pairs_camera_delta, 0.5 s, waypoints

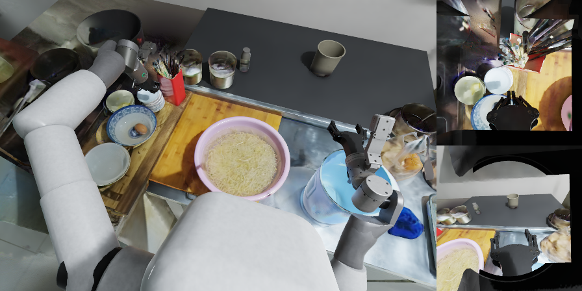R 398 -61 739, 15 -70 70, 99 15 -6, 72. L -260 -218 944, 5 16 99, 99 15 -8, 3. Camera 861, 1 -50 -87

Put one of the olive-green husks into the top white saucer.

L: position x=-31 y=-13 z=+33 rotation rx=+2.1 ry=-2.5 rz=-4.2 grip=-1
